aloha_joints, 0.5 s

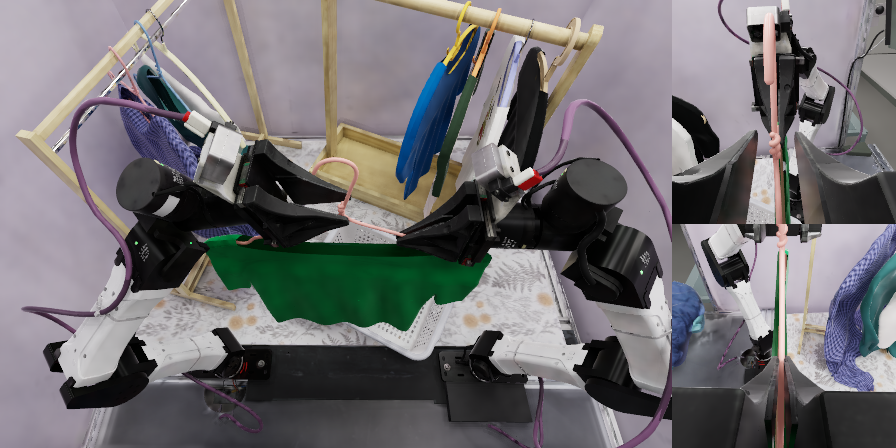R joints 52 61 104 -43 -36 2, 66 -53 535, 4 100 -1, 100 -4 -1, 4. L joints -49 62 97 -9 42 -18, 70 37 601, -6 -95 32, -100 6 -1, 32. Camera -177 31 961, 52 2 -85, 2 -100 -1
[-0.849, 1.081, 1.690, -0.164, 0.736, -0.310, 0.35, 0.902, 1.062, 1.823, -0.757, -0.620, 0.030, 0.05]

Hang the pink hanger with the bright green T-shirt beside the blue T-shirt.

[-0.755, 1.057, 1.681, -0.122, 0.855, -0.400, 0.37, 0.907, 1.064, 1.824, -0.750, -0.612, 0.031, 0.00]
